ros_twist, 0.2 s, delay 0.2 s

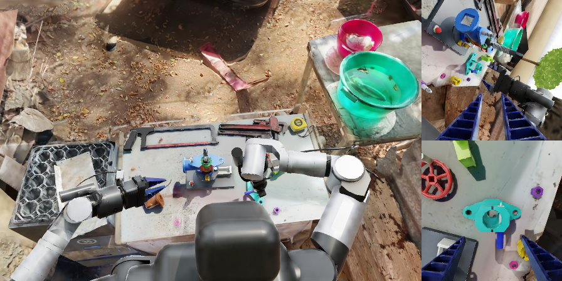R 342 -169 134, 5 -21 -98, -96 -28 1, 83. L 315 181 285, 42 -79 -45, 48 -23 85, 30. Camera 18 17 1204, 44 -1 -90, -6 -100 -2

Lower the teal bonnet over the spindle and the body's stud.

right_twist: {linear: {x: 0.000, y: -0.007, z: -0.024}, angular: {x: -0.03, y: 0.00, z: -0.02}}
right_gripper: {position: 0.083}
left_twist: {linear: {x: 0.000, y: 0.000, z: 0.000}, angular: {x: 0.00, y: 0.00, z: 0.00}}
left_gripper: {position: 0.031}
